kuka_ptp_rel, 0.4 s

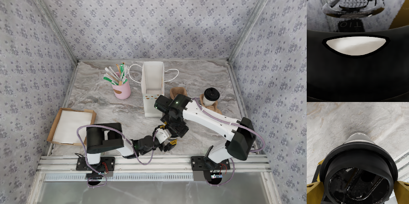R joints 54 85 73 -79 0 98, 145 -105 147, 0 -1 -100, -69 -72 0, 77. L joints -80 109 27 67 -19 -5, 139 -98 66, 50 -83 -26, -86 -52 0, 75. Camera -166 -11 952, 50 1 -87, 0 -100 -1

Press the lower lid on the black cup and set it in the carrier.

R: PTP_REL {A1 0.02, A2 0.02, A3 -3.19, A4 3.13, A5 0.01, A6 0.02}
R: GRIP(72.4)
L: PTP_REL {A1 0.02, A2 0.20, A3 0.07, A4 0.00, A5 0.05, A6 0.04}
L: GRIP(73.3)
